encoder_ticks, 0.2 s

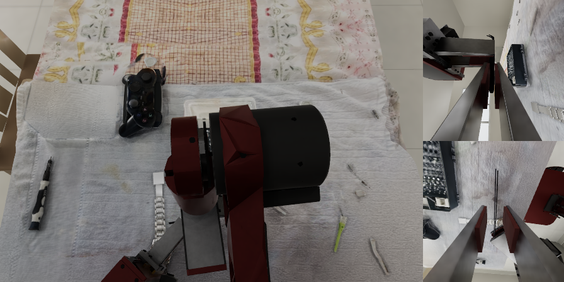R joints 139 -130 -77 -68 -39 114 87, 436 -40 127, -1 0 -100, -99 -14 1, 21. L joints -63 -109 125 -98 91 -12 29, 419 -4 117, 77 -64 1, 0 -1 -100, 6. Camera 363 -60 624, 38 1 -92, 0 -100 -1
3633,573,1170,1280,1605,3348,3041,21,1329,810,3466,936,3079,1914,2380,6

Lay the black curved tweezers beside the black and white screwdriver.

3642,576,1170,1263,1602,3370,3028,21,1331,817,3464,930,3075,1912,2378,0
